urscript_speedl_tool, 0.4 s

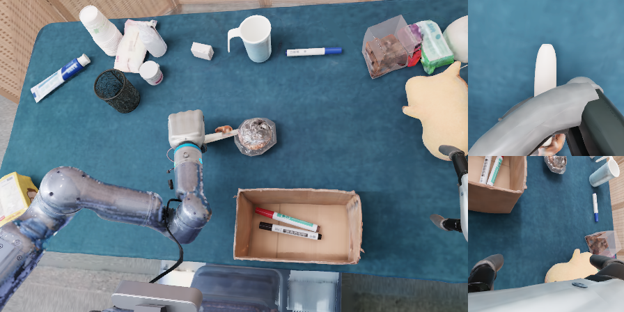R 230 635 124, -43 77 46, 9 -48 87, 103, tips -19 69 137, -29 163 141, -34 76 91, -46 75 79, -60 76 58. L -237 828 299, 17 99 2, -14 0 99, 14, tips 0 98 109, 20 122 137, 25 79 87, 42 76 78, 55 79 64. Camera 859, -18 94 29, 98 18 0

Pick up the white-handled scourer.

speedl(in_tool([0.000, 0.000, 0.000, 0.00, 0.00, 0.00]), a=5) # right
rq_move(0) # right
set_thumb([0.000, 0.000, 0.000]) # right
set_index([0.000, 0.000, 0.000]) # right
set_middle([0.000, 0.000, 0.000]) # right
set_ring([0.000, 0.000, 0.000]) # right
set_little([0.000, 0.000, 0.000]) # right
speedl(in_tool([0.026, 0.013, -0.041, 0.14, 0.03, 0.63]), a=5) # left
rq_move(255) # left
set_thumb([0.000, 0.000, 0.000]) # left
set_index([0.000, 0.000, 0.000]) # left
set_middle([0.000, 0.000, 0.000]) # left
set_ring([0.000, 0.000, 0.000]) # left
set_little([0.000, 0.000, 0.000]) # left
